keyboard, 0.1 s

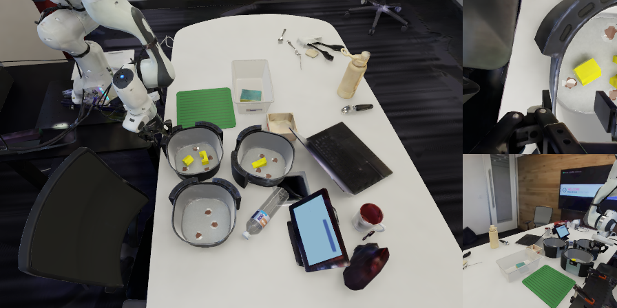R -284 932 686, 14 99 3, 95 -14 29, 46. Camera 1120, 0 83 55, 100 0 0

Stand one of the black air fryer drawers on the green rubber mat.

> a1 f3 s2
